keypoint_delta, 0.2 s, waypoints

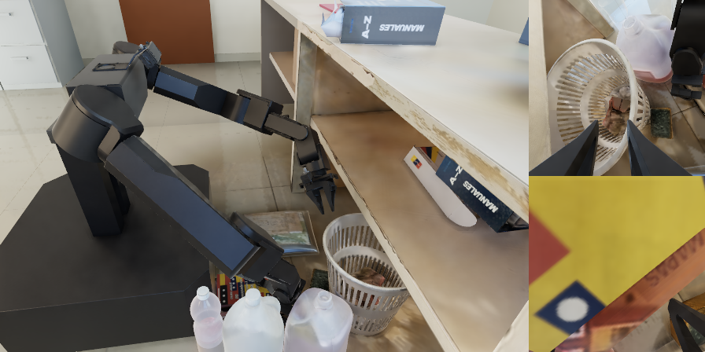R 68 927 632, 3 96 26, 47 -25 85, 99. L 179 610 725, 24 67 -71, -84 51 19, 28. Camera 573, 0 56 83, 100 0 0

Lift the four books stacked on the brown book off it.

R498500515496500499497496508 L500488539494506505499500499
